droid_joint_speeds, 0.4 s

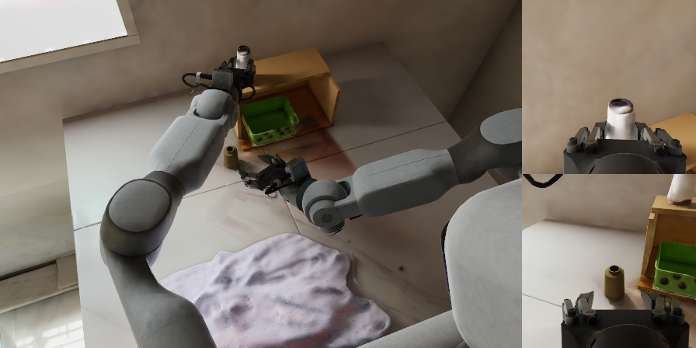R joints 26 55 -87 104 104 7 47, 627 0 92, 81 30 -50, 34 -94 0, 70. L joints 151 81 -98 -46 -104 1 -5, 863 -66 235, 84 -48 -25, -50 -87 0, 39. Camera 39 174 961, 52 -18 -83, -33 -94 0

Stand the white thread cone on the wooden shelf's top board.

[-0.04, -0.01, 0.05, -0.01, -0.03, -0.03, 0.00, 0.22, 0.00, -0.01, -0.01, -0.01, 0.01, 0.00, -0.01, 1.00]
